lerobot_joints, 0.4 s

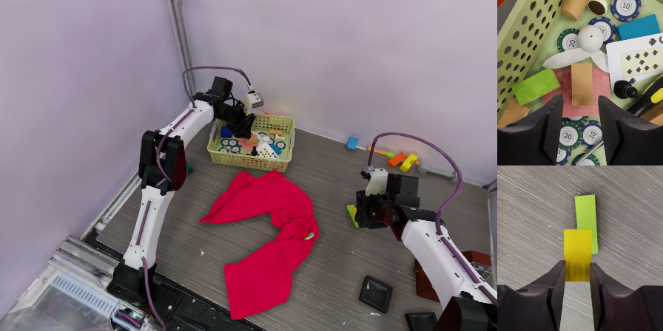R joints 13 105 75 -25 -9 -14, 424 -182 77, 51 28 -81, 50 -87 1, 25. L joints 3 144 131 -40 33 36, 602 262 72, 53 -53 -67, -70 -72 2, 37. Camera -12 -10 803, 53 23 -82, 40 -92 0
{"right_j1.pos": 13.4, "right_j2.pos": 105.4, "right_j3.pos": 75.1, "right_j4.pos": -25.5, "right_j5.pos": -8.5, "right_j6.pos": -13.8, "right_grip.pos": 28, "left_j1.pos": 3.3, "left_j2.pos": 144.2, "left_j3.pos": 131.3, "left_j4.pos": -40.4, "left_j5.pos": 33.4, "left_j6.pos": 35.8, "left_grip.pos": 42}

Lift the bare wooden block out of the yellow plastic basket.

{"right_j1.pos": 11.3, "right_j2.pos": 110.2, "right_j3.pos": 78.8, "right_j4.pos": -23.5, "right_j5.pos": -14.2, "right_j6.pos": -19.1, "right_grip.pos": 17, "left_j1.pos": 3.3, "left_j2.pos": 144.2, "left_j3.pos": 131.3, "left_j4.pos": -40.4, "left_j5.pos": 33.4, "left_j6.pos": 35.8, "left_grip.pos": 42}
